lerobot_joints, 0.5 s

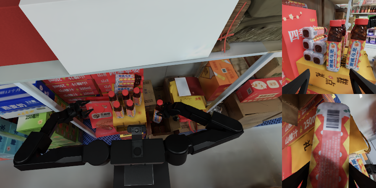R joints -61 71 76 -130 90 -2 -44, 294 -156 632, 17 68 -71, -83 48 27, 55. L joints 92 -93 -110 102 64 -52 27, 319 317 730, 42 -91 -1, -91 -42 1, 67. Camera -108 -29 1699, 46 0 -89, -4 -100 -2
{"right_j1.pos": -61.3, "right_j2.pos": 71.3, "right_j3.pos": 75.9, "right_j4.pos": -130.3, "right_j5.pos": 90.2, "right_j6.pos": -2.5, "right_j7.pos": -43.7, "right_grip.pos": 55, "left_j1.pos": 92.3, "left_j2.pos": -92.8, "left_j3.pos": -109.9, "left_j4.pos": 102.4, "left_j5.pos": 64.2, "left_j6.pos": -51.7, "left_j7.pos": 27.2, "left_grip.pos": 67}

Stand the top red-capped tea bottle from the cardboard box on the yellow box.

{"right_j1.pos": -69.9, "right_j2.pos": 69.2, "right_j3.pos": 66.8, "right_j4.pos": -128.2, "right_j5.pos": 87.6, "right_j6.pos": -20.4, "right_j7.pos": -39.2, "right_grip.pos": 18, "left_j1.pos": 92.3, "left_j2.pos": -92.8, "left_j3.pos": -109.9, "left_j4.pos": 102.4, "left_j5.pos": 64.2, "left_j6.pos": -51.7, "left_j7.pos": 27.2, "left_grip.pos": 68}
